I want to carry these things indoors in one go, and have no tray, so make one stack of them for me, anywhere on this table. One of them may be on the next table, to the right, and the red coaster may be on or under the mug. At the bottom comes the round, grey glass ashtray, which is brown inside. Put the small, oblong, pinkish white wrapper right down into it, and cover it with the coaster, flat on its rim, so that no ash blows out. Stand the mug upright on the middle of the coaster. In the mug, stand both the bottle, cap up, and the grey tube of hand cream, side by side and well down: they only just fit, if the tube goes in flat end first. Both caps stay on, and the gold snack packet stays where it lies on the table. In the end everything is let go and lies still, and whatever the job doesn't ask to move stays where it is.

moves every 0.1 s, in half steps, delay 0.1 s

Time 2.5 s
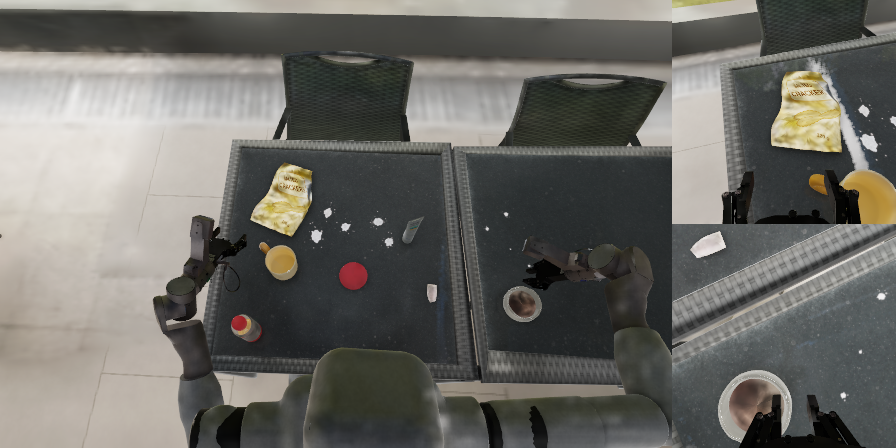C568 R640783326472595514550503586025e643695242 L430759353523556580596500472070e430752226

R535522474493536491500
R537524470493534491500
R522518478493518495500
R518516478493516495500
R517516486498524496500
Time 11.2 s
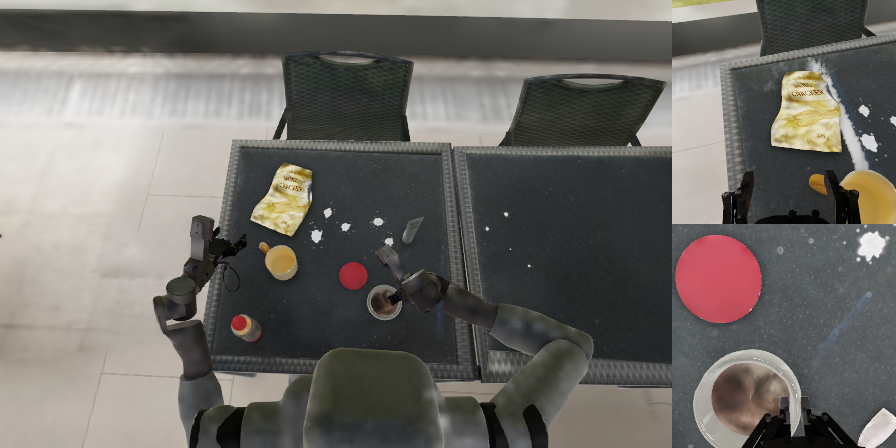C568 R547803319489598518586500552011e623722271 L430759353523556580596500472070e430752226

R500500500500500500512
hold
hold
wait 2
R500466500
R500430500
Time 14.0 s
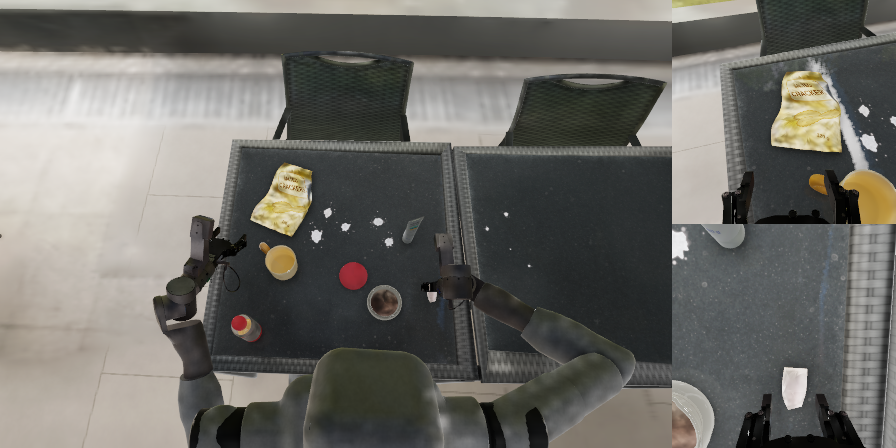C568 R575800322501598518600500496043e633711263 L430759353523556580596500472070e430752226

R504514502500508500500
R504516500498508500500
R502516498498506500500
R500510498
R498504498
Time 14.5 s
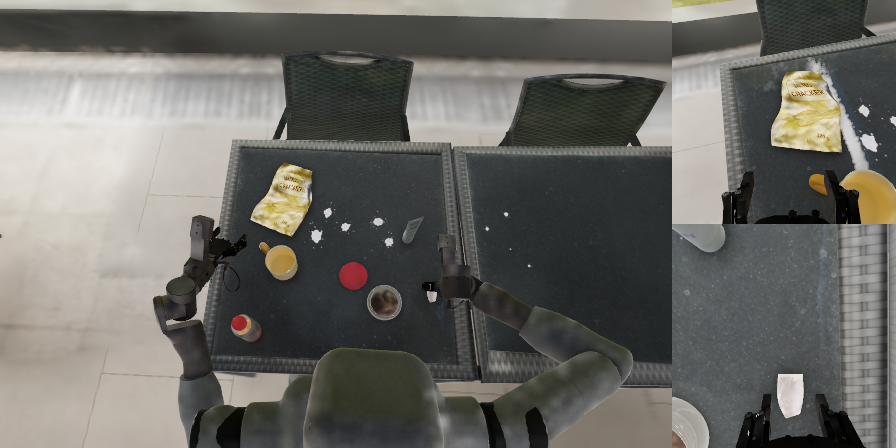C568 R576803323502598517599500490043e633712263 L430759353523556580596500472070e430752226

hold
hold
R498510498
R496518500
R498520498500498500500
R498518498
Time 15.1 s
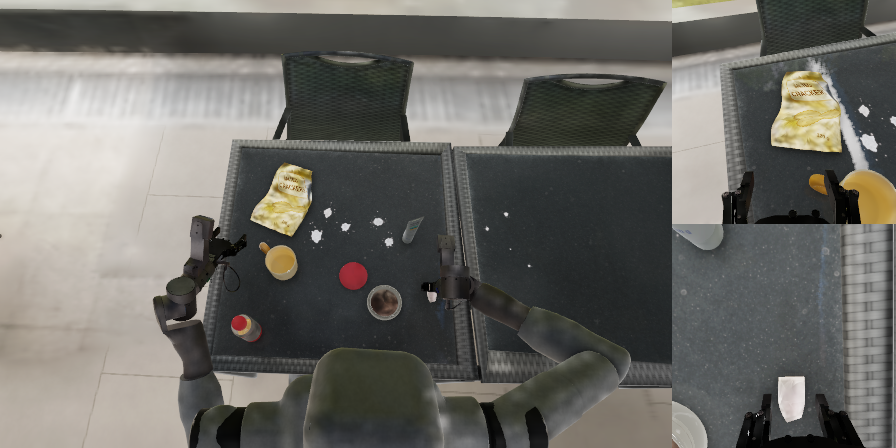C568 R576805323502598518600500490043e632713264 L430759353523556580596500472070e430752226

R498516498
R498516498
R498516498
R500512498
R498506498
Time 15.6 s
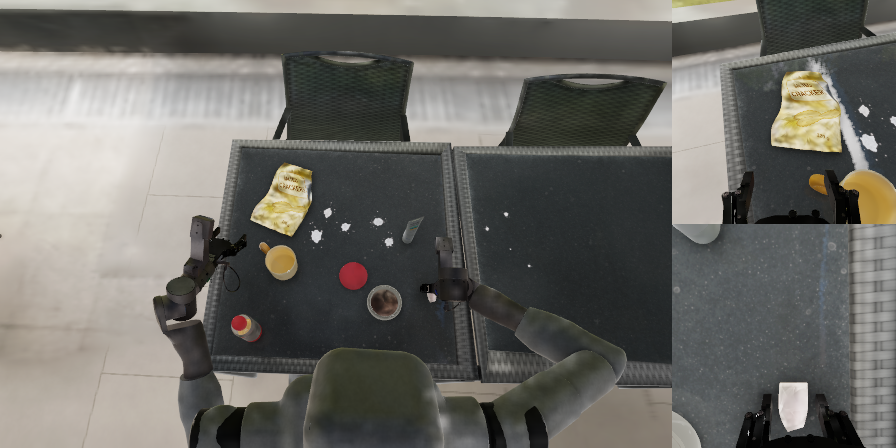C568 R575808323502598518600500491043e632714264 L430759353523556580596500472070e430752226

hold
hold
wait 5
R500504500498498500460
R500506500498498500460
R498504498500500500469
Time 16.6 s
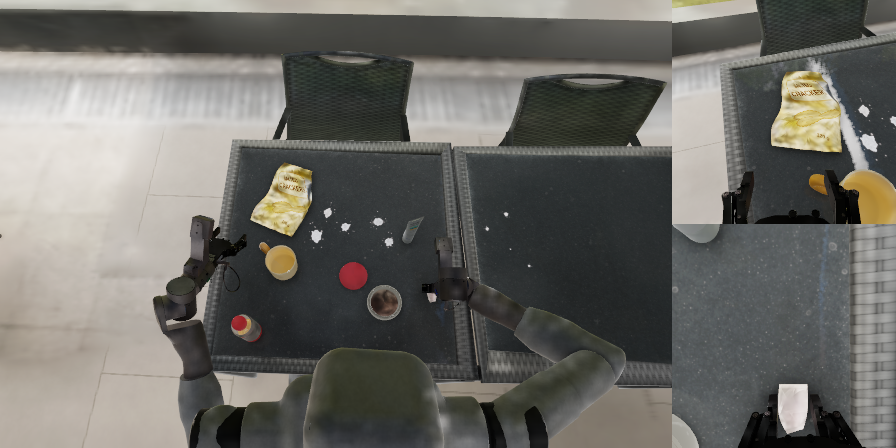C568 R576809323502598518600500491030e631714264 L430759353523556580596500472070e430752226

R498504496500500500473
R498504496498500500473
R500504496498500500473
R500504496
R500504496
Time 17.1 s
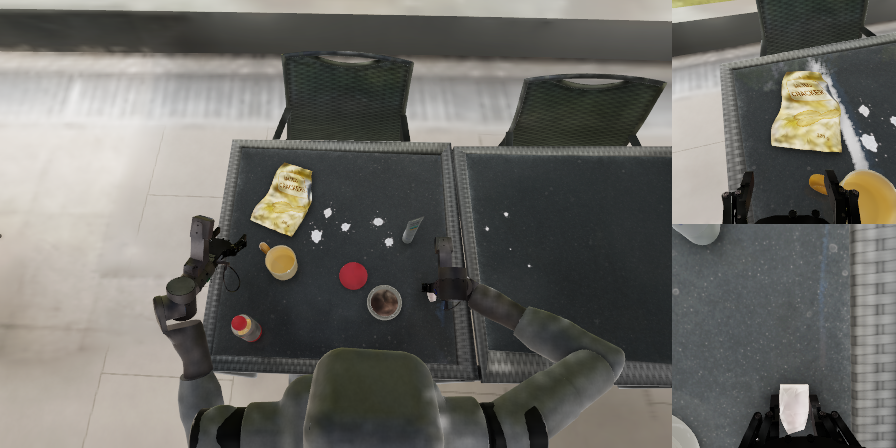C568 R575809324502598518600500491028e631714265 L430759353523556580596500472070e430752226

R500504496
R500504496
R473468491500492500490
R446432486500484500490
R428434490500482502490
R427454496502486502490
R429466492502486502490
R453478493500490502490
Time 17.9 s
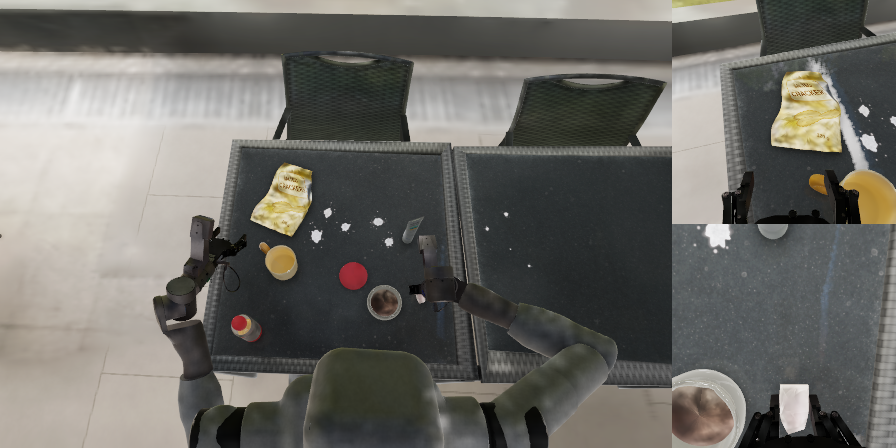C568 R562798320500599517600499501028e628715269 L430759353523556580596500472070e430752226

R453484493500492500490e481498532
R441486490500490498490e470498543
R432482489502486500490
R451486495502490502490
R461498494500492502490
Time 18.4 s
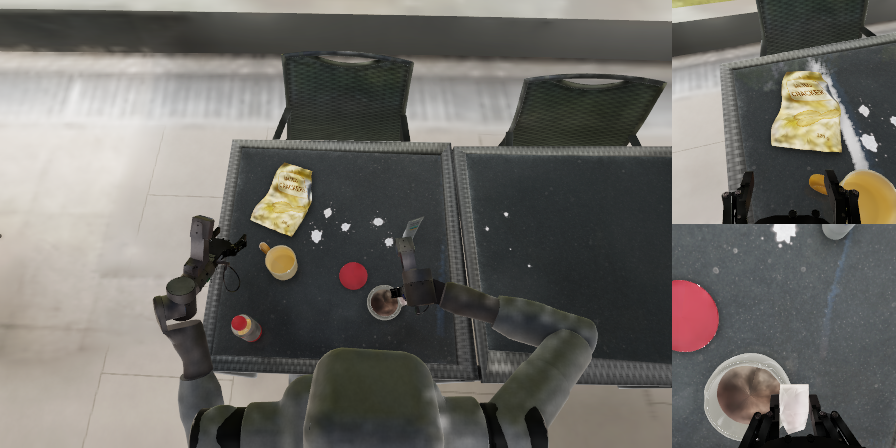C568 R549794318499598517600500510028e622716277 L430759353523556580596500472070e430752226

R465506494500494500490e479490532
R469510495500494500490e480484534
R478506500502494498490
R482504500
R484504498500496500490
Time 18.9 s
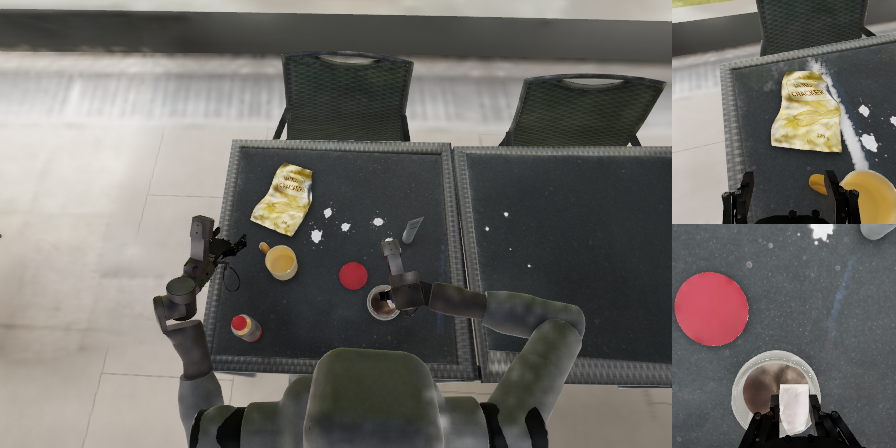C568 R541795316498598517599500514028e618715282 L430759353523556580596500472070e430752226

R486504500e490480521
R488504499e489476525
R488500503502496498490
R488502501
R494502501
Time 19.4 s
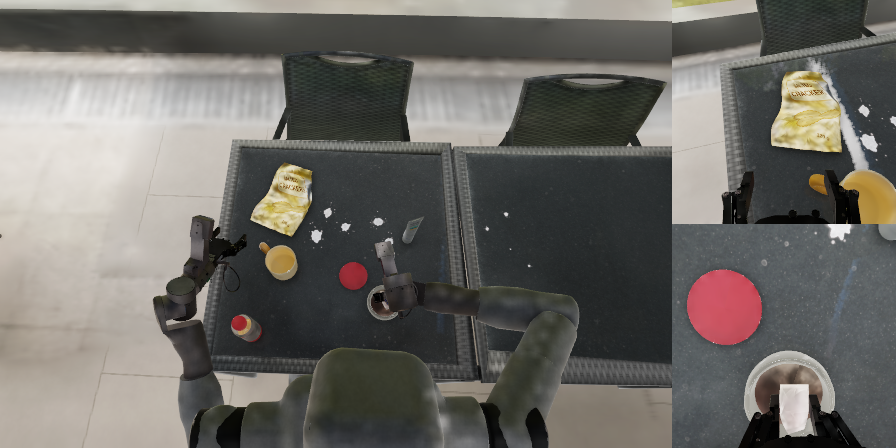C568 R537796315497598517599500517028e615713286 L430759353523556580596500472070e430752226

Re499488508
Re501488506
hold
hold
hold
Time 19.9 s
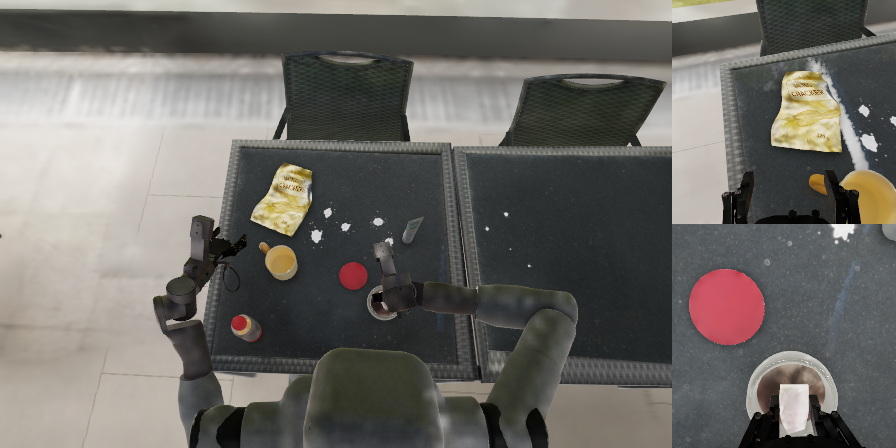C568 R537796315497598517599500517028e614712287 L430759353523556580596500472070e430752226

R500510500
R500518500
R502520498
R500518498e495488511
R500516498e495486513
R502510502
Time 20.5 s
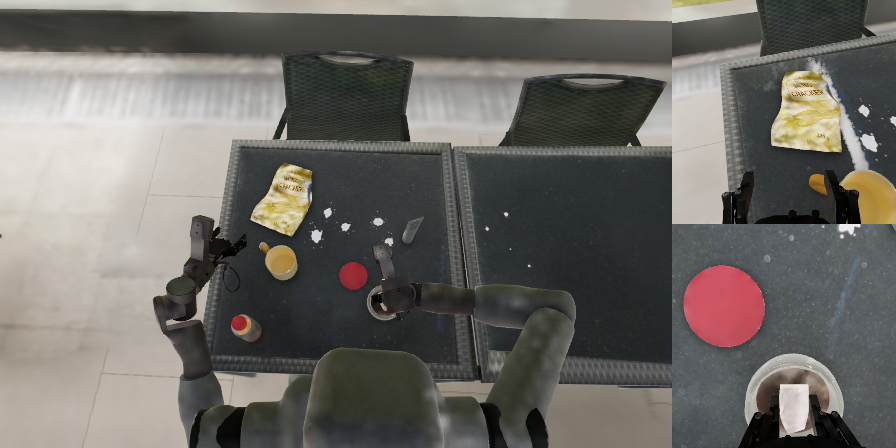C568 R537800315497598517599500517028e613713288 L430759353523556580596500472070e430752226

R502510502
R500514500
R500512498
R500506498e497490508
Re499488508
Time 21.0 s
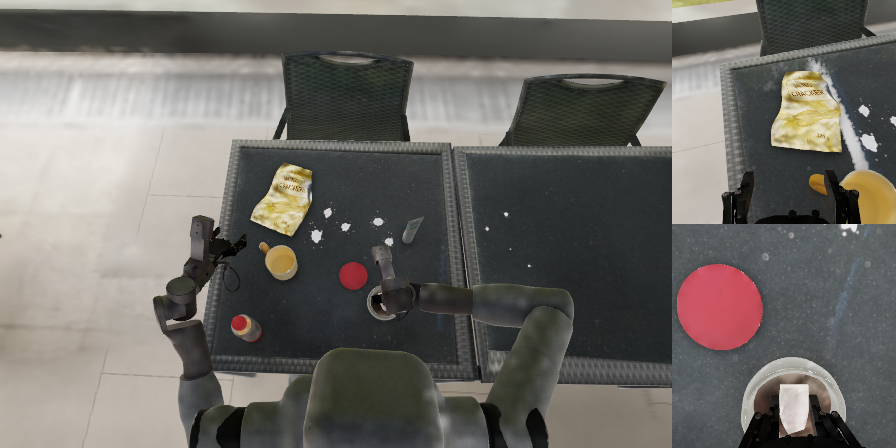C568 R537803315497598517599500517028e613712289 L430759353523556580596500472070e430752226

hold
hold
R500502500500500500514
R500502500500498500511
R500500500500498500509
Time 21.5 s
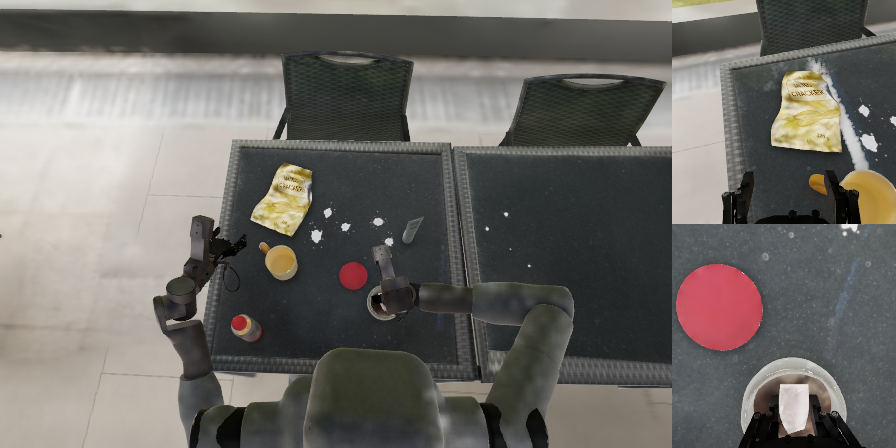C568 R537803316497598517599500517033e612711290 L430759353523556580596500472070e430752226

hold
hold
hold
R500482500
R500462500
R500450502
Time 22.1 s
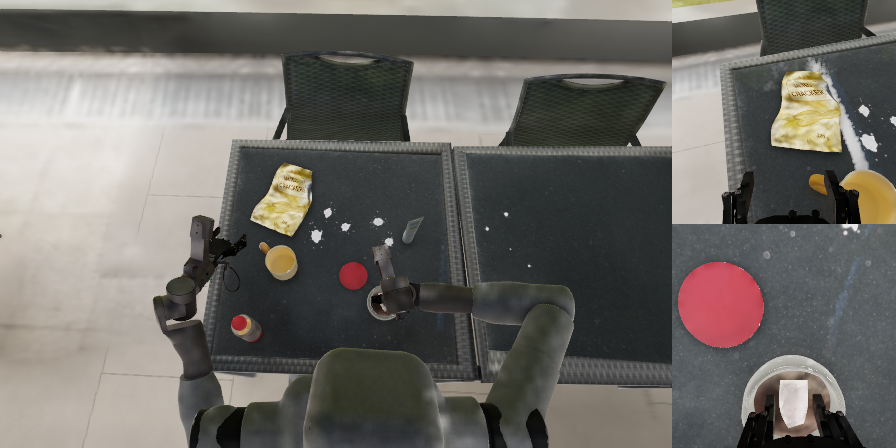C568 R537801315498599517598499518038e613710290 L430759353523556580596500472070e430752226

R500450504
R498470504
R498488504
hold
hold
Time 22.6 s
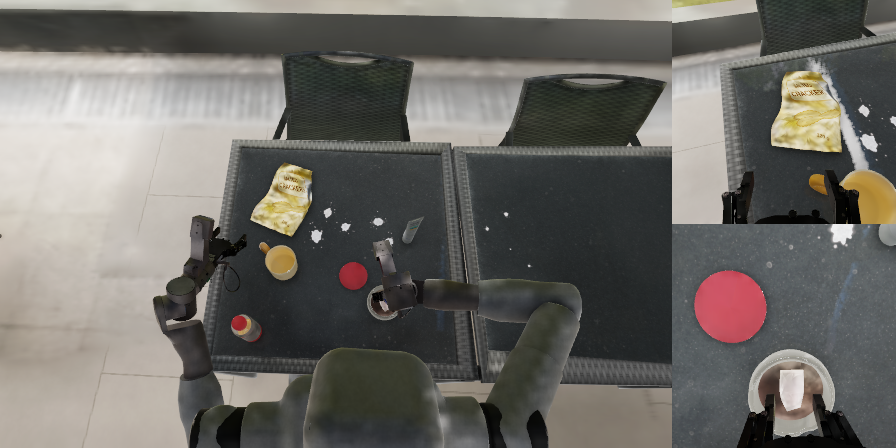C568 R537794315497598517598500518038e614707290 L430759353523556580596500472070e430752226

R496496515502494502500 L525512489498516504470
R491494527504486504500 L552524476495530511470
R490494537506482503500 L561534469491536513481
R490496537504482502500 L563534469493538513495
R490496537504482502500 L559534472493538513500
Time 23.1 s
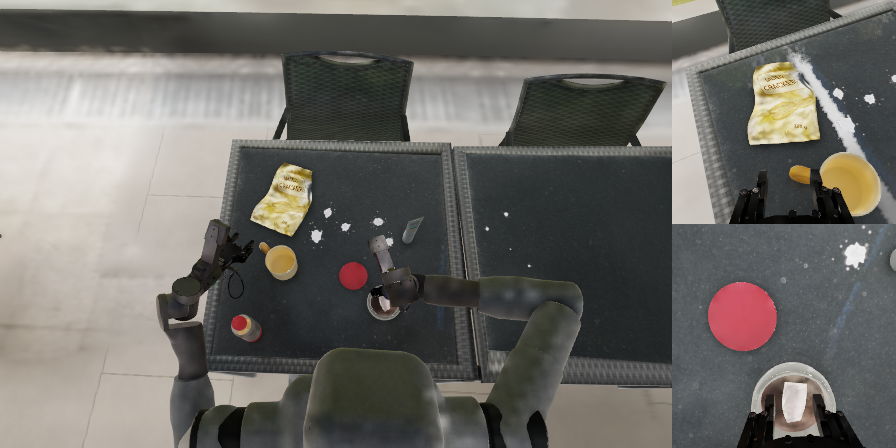C568 R535793320493598519596501528038e614706291 L440763349535560572588505453042e424749224

R488496536506482503500 L559536470493538513500
R489498533506482503500 L559534472493538513500
R489498533504482502500e495486509 L559534470493536513500
R490498535504484502500e493486511 L559532472493536513500
R490498537506482503500 L561532471493538513500
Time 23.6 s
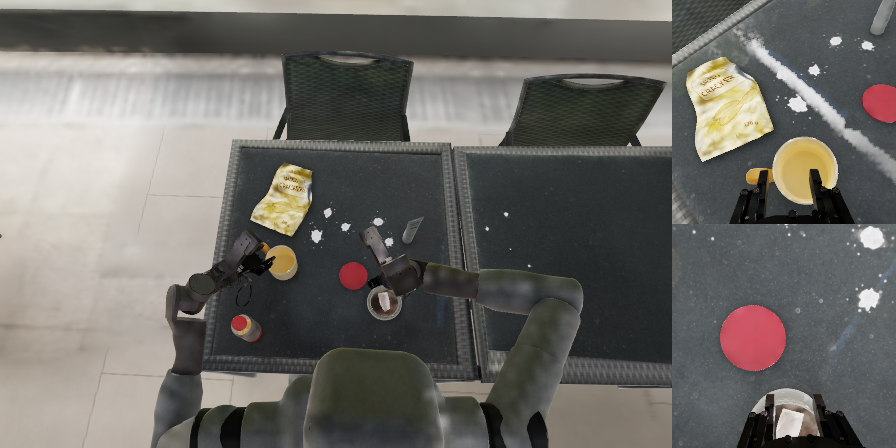C568 R532792329487597522590502544038e613703293 L455771341550568554567510427041e414743225

R490502535506482503500 L560532473493538513500
R489502533504484502500 L558532474495538513500
R489502533504482502500 L558532474495538513500
R490502535506482501500 L560532473493538513500e472474553
R489506533506482501500 L560530473493536513500e474472559
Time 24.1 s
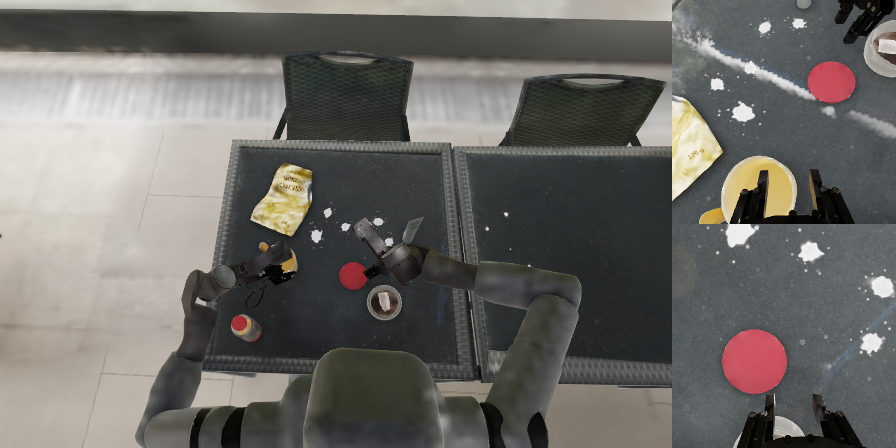C568 R529792337481595524581502559038e611702294 L471779334557576532537511408041e408739235

R488508534504482504500 L556532474496538515500
R491508533504482504500 L558534474495538513500
R491510533504482502500 L558532476495536513500
R491514531504482502500 L560532473495538511500e505484570
R491516529506482501500e487506505 L562532473495538511500e508480576
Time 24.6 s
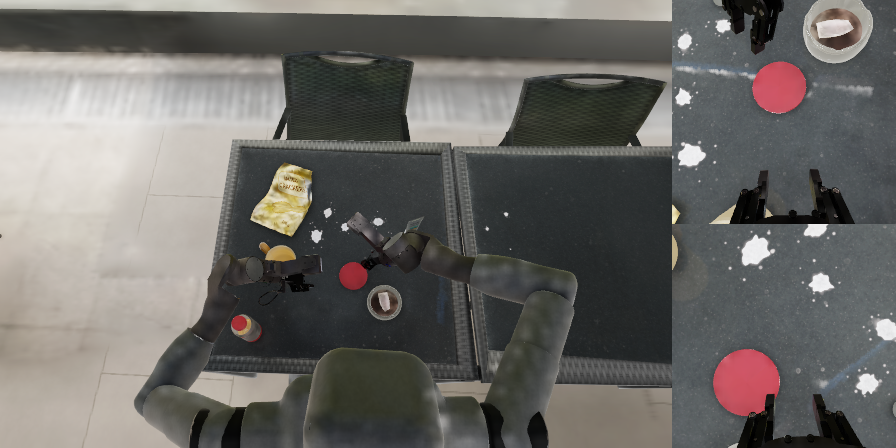C568 R525794346473593524568501573038e608701296 L488788326555583507500508400041e408736250

R493518529506484501500e487508505 L552536476496538515500
R491522525504484504500 L556536476495538513500
R496514515502490502500 L537520488497522506500
R499516508502492500500 L531518489497518506500e511480549
R495518509502488502500 L531524487497522508500e512474557
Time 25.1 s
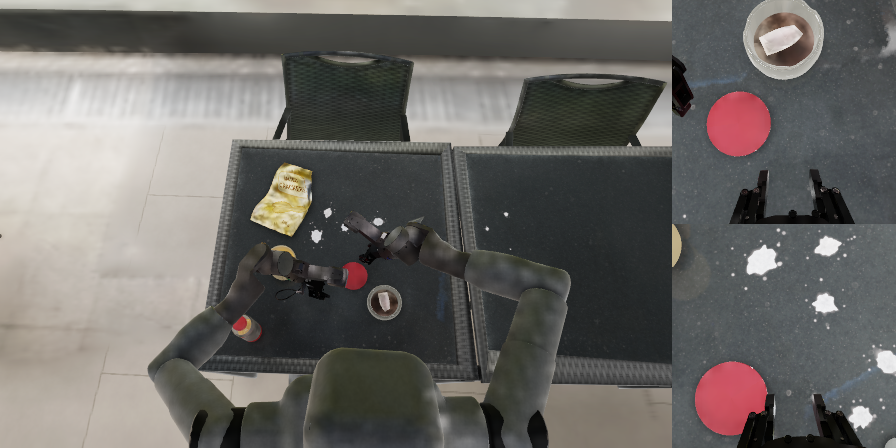C568 R523798351469592524559499580038e606701298 L498795321548588492476504403041e413735263

R499520508502488500500 L529526487497524508500
R503512506 L519514494498514504500
R498510504502496500500 L514514497498510504500
R498510504502494502500 L512516495498512504500e508476535
R498512502500494502500 L515516492498512504500e504470540
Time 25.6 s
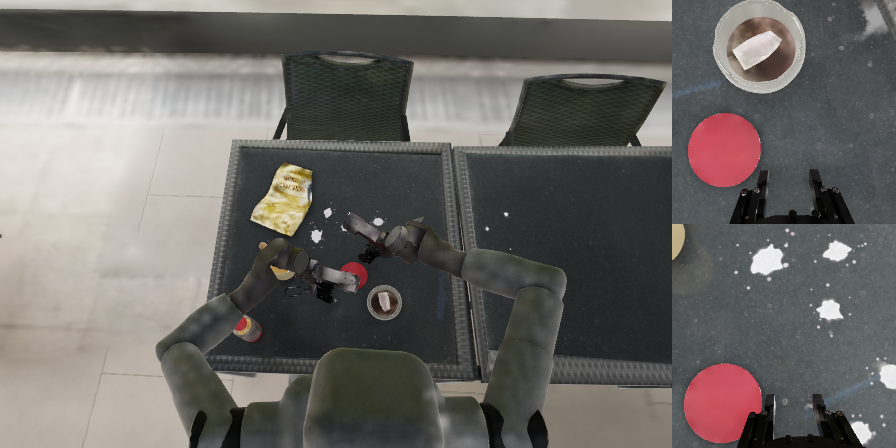C568 R523801353466591524553498585038e604701299 L503800318542589483462500408041e417732272

R500512500 L504514500501510506500
R500510500502496500500 L506512497500508504500
R500508500 L510510497498508502500
R500508500500496500500 L510512495498508502500e507476529
R498508500 L508512497498508502500e505470532
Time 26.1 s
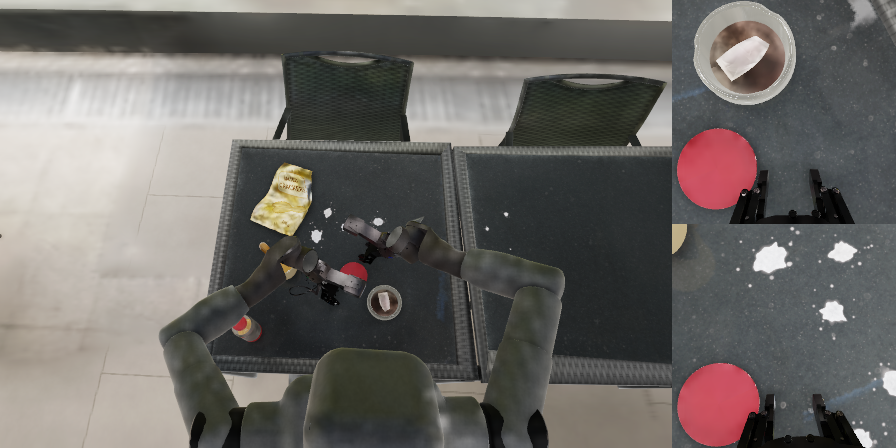C568 R523803353465591523550497587038e603702299 L507803317538590478454498411041e419728278

R500506500500496500500 L498510500500506504500
R498504500
hold
hold
hold
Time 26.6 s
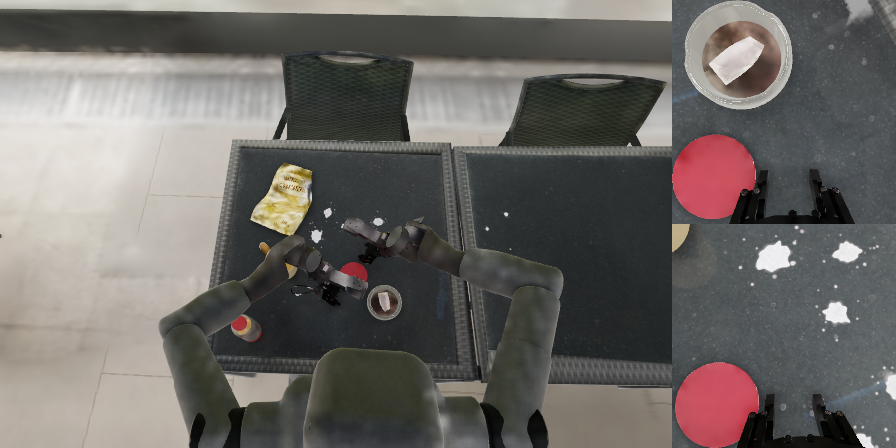C568 R523804354464591522548497588038e603702299 L506804317536591478452497412041e419725281

hold
R500508498 L504506500
R498512498 L506510499
R500516496 L506514499
R498512496 L504514500e504486516
R500514496 L502514498e502482516
R500514498 L496512500
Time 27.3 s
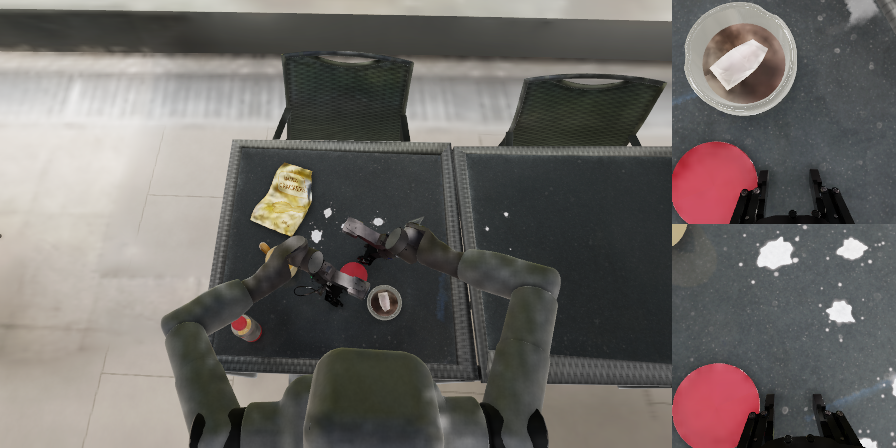C568 R522807353464591522548498588038e602703299 L508807317537590478452497412041e420725283

R502514500 L498510500
R500508500 L500506500
L498506498
R502502498 L498506498
R502502498 L498506498
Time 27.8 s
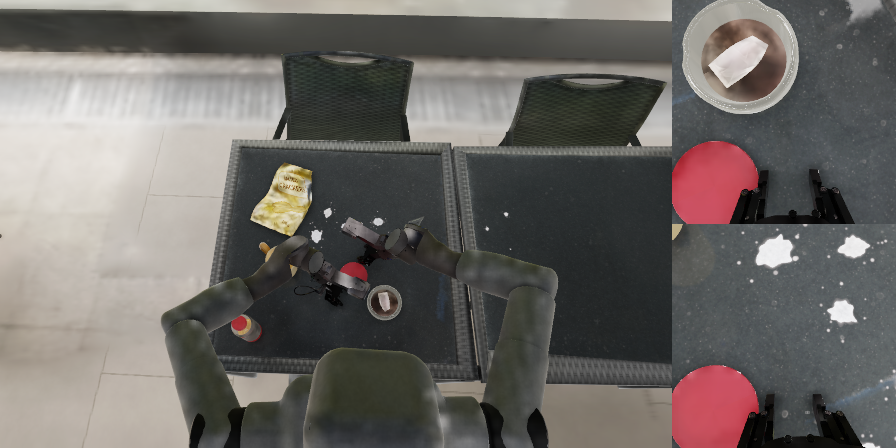C568 R522808354464590523548497588038e601704299 L508808317537590478452498412040e421723284

R502502496 L496506496
R502502498 L496504496
L496504496e498494504
L496506496
L494504497
L496504496
L496504496
R499502494 L496504500
R497502492 L498502504
